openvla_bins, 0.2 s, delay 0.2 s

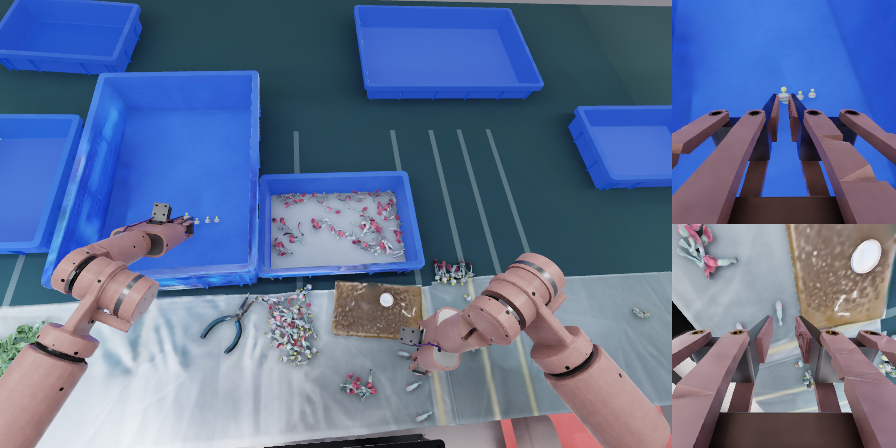R 154 246 677, -5 43 90, 28 -86 43, 25. L -325 -4 748, -2 -19 98, 99 10 4, 10. Camera 755, 6 -43 -90

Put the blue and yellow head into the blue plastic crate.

128 128 128 128 128 128 82 124 129 137 128 128 128 0
